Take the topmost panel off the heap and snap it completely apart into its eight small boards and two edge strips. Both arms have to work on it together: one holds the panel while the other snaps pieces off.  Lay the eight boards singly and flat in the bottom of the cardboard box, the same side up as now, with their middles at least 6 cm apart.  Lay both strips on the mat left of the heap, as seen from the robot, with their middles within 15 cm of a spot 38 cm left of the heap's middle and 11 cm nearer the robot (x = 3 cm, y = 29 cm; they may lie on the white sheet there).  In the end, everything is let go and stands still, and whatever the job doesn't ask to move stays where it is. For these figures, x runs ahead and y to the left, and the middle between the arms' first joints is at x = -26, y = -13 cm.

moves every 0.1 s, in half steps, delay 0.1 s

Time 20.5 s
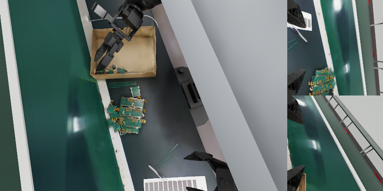C578 R439642299438541433470566569093e542618400 L530637204419558496496501600093e652599251

R533542374496496454500e407506450
R548550387507494454500e409496451
R559558406515492454500e410488453
R566564429523490457500e416482455
R568564455528488459500e423476460
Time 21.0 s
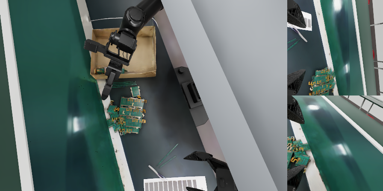C578 R452658274465569437497567574093e520617389 L530637204419558496496501600093e652599251

R564562479533490464500e430472464
R554556501535492470500e439470469
R551548517534492473500e447470474
R538538525532494479500e456472479
R529530528526496485500e466476482
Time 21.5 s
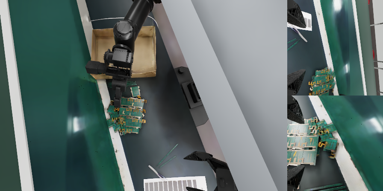C578 R467672275492591460508540591093e505611381 L530637204419558496496501600093e652599251

R518518523520496490500e475482487
R510512516513498494500e484488491
R499502504e493496496
hold
hold
